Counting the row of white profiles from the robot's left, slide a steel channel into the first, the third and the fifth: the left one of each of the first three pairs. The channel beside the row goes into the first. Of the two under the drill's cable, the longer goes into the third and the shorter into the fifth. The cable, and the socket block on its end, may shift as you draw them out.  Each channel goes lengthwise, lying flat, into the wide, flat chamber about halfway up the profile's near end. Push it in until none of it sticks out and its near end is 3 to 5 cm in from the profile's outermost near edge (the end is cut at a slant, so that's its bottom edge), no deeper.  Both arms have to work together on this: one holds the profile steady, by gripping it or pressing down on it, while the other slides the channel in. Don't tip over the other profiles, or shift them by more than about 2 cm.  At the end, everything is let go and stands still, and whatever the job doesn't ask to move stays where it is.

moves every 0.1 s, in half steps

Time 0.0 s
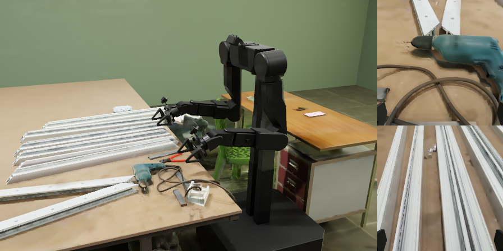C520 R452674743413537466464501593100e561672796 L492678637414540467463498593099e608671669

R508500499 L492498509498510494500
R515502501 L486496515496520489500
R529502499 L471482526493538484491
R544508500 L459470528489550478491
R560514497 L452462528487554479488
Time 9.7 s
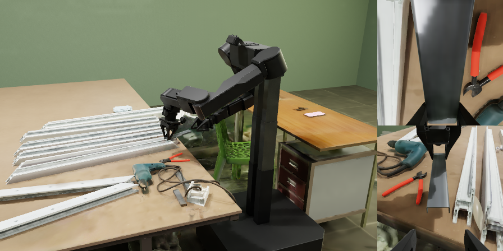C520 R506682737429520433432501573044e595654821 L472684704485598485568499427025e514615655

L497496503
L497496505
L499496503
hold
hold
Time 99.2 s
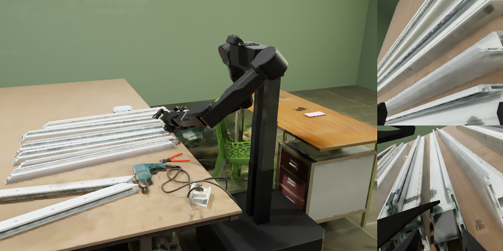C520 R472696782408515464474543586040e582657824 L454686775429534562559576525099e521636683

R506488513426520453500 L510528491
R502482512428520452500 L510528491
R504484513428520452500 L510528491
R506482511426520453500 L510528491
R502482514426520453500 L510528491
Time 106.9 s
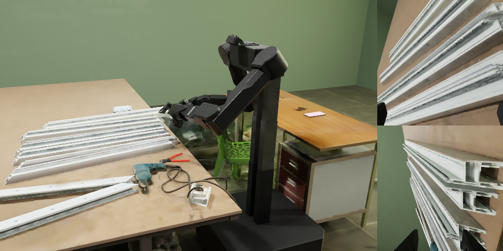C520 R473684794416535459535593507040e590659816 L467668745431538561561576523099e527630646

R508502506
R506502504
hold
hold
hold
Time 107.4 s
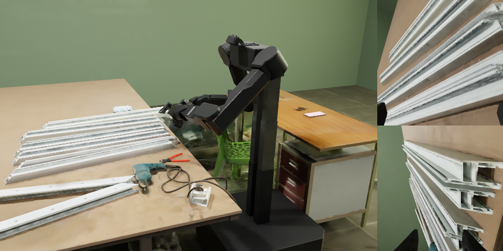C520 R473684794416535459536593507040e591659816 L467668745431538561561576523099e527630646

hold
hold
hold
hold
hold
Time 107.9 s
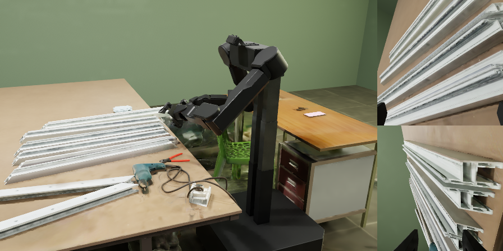C520 R474684794416535459536593507040e591659816 L467668745431538561561576523099e527630646

hold
hold
hold
hold
hold
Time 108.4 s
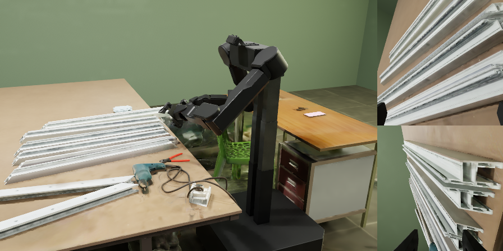C520 R474684794416535459536593507040e591659816 L467668745431538561561576523099e527630646

done
